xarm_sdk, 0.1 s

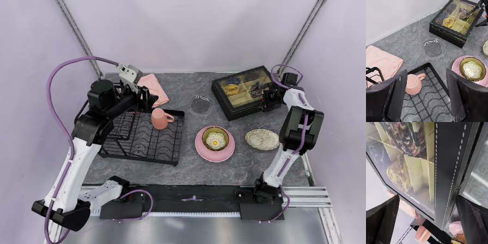R 468 -349 106, 54 23 -81, -78 -22 -58, 84. L 284 150 399, 78 -58 -24, -59 -81 3, 56. Camera -161 11 969, 50 2 -87, 1 -100 -2
right.set_servo_cartesian([468.3, -348.5, 106.0, -144.3, 3.2, -71.8])
right.set_gripper_position(850)
left.set_servo_cartesian([284.0, 149.9, 398.5, 173.3, -75.8, -29.8])
left.set_gripper_position(568)

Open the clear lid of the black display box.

right.set_servo_cartesian([486.8, -340.9, 141.5, -138.6, 1.4, -70.5])
left.set_servo_cartesian([287.9, 146.2, 404.3, 177.1, -79.0, -34.9])
left.set_gripper_position(574)
